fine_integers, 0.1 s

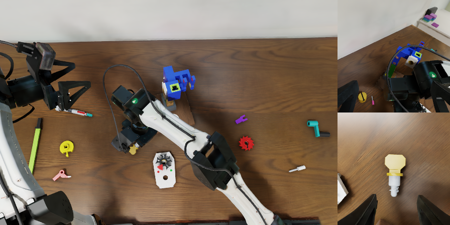R 307 140 60, -15 17 -97, 70 72 2, 45. L 368 248 394, 51 -79 -35, -76 -60 24, 79. Camera 50 42 932, 38 -1 -93, -3 -100 0
30664,14048,6016,-10981,-27206,-1525,4507,36780,24773,39390,20016,-7751,12058,7931

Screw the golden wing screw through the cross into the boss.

30231,13895,4991,-11207,-27089,-1396,4638,36779,24769,39398,20016,-7751,12058,8004
